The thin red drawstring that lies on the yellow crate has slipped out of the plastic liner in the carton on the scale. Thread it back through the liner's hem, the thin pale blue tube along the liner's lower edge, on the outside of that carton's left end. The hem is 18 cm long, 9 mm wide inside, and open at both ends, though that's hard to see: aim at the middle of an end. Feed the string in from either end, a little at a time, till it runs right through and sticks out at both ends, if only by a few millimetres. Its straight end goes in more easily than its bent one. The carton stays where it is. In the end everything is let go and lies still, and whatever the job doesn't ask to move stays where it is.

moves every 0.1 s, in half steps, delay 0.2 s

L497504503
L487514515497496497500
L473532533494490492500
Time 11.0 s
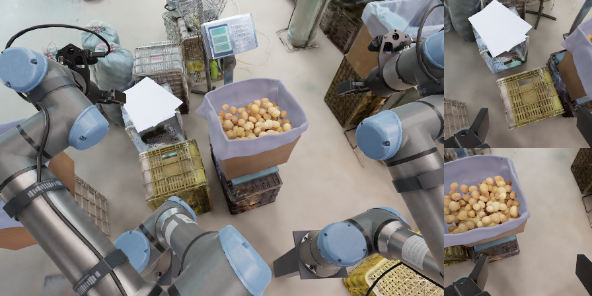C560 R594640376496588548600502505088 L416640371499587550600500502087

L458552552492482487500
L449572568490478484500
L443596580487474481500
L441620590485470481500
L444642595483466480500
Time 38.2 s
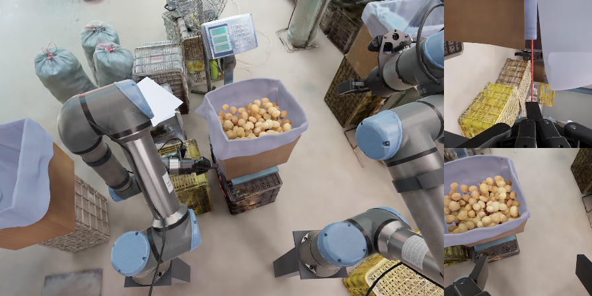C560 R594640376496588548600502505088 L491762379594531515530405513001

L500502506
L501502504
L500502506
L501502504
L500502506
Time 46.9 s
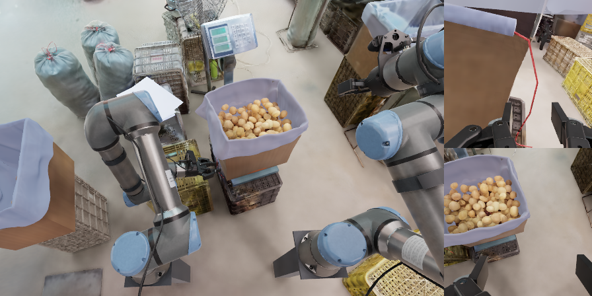C560 R594640376496588548600502505088 L493785388592532522531472409042

hold
hold
hold
hold
hold
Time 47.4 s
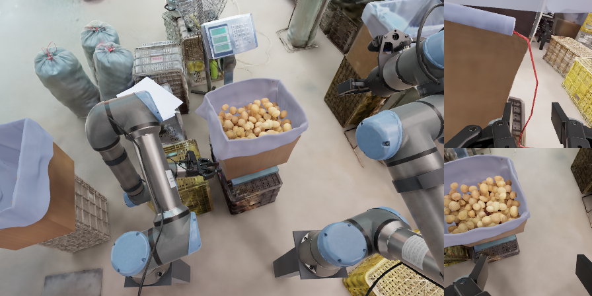C560 R594640376496588548600502505088 L493785388592532522531472409042

hold
hold
L499498502500500500460
L499498502500500500460
L499498502500500500460
L499498502502500501474
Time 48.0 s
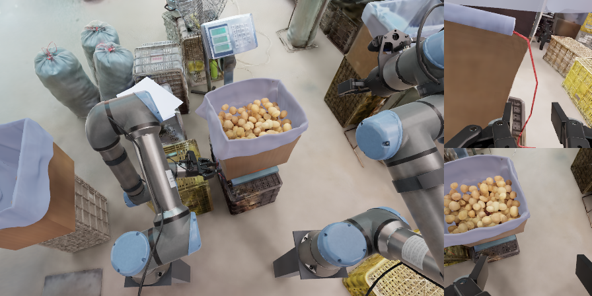C560 R594640376496588548600502505088 L493785388592532522531472409034

L499498502502500501490
hold
hold
hold
hold
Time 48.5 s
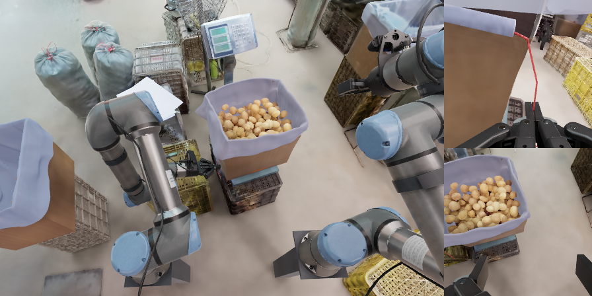C560 R594640376496588548600502505088 L493785389592532522531472409001

hold
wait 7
L501496490484500497499
L504492480466500493499
L505488472454500492499
L505486472454500492499
